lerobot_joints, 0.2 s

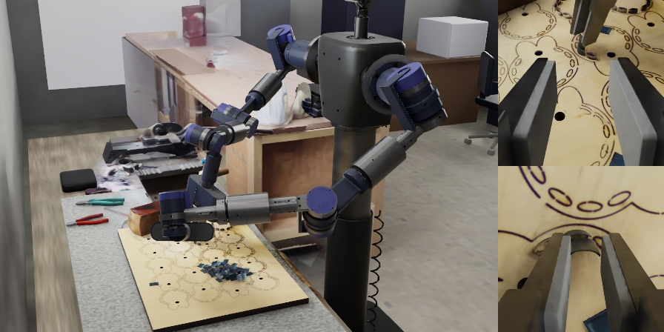R joints 157 -110 -116 -34 5 97 26, 516 49 52, 20 -12 -97, 31 -93 18, 13. L joints 31 67 -46 -37 -114 88 96, 573 192 135, -31 -84 -44, -94 35 0, 22. Camera 926 1683 889, -32 -88 -34, -94 34 0
{"right_j1.pos": 157.5, "right_j2.pos": -109.7, "right_j3.pos": -116.2, "right_j4.pos": -33.6, "right_j5.pos": 5.4, "right_j6.pos": 96.8, "right_j7.pos": 26.4, "right_grip.pos": 14, "left_j1.pos": 31.0, "left_j2.pos": 66.9, "left_j3.pos": -46.3, "left_j4.pos": -36.9, "left_j5.pos": -113.9, "left_j6.pos": 88.2, "left_j7.pos": 96.1, "left_grip.pos": 24}

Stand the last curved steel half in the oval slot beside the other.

{"right_j1.pos": 157.5, "right_j2.pos": -109.7, "right_j3.pos": -116.2, "right_j4.pos": -33.5, "right_j5.pos": 5.4, "right_j6.pos": 96.7, "right_j7.pos": 26.4, "right_grip.pos": 0, "left_j1.pos": 30.7, "left_j2.pos": 67.0, "left_j3.pos": -46.3, "left_j4.pos": -36.3, "left_j5.pos": -113.8, "left_j6.pos": 88.4, "left_j7.pos": 96.5, "left_grip.pos": 23}
